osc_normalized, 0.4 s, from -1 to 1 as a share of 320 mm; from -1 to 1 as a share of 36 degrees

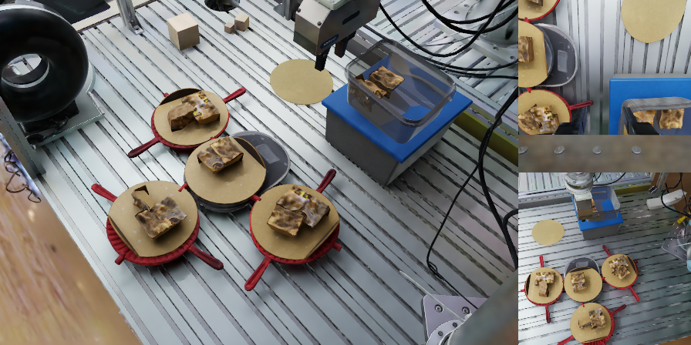R 516 -94 233, 0 0 -100, 2 -100 0, 41. Camera 141 399 729, 44 -39 -81, -65 -76 2

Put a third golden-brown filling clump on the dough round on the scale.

[-0.132, -0.300, -0.004, 0.000, 0.000, 0.000, 0.24]
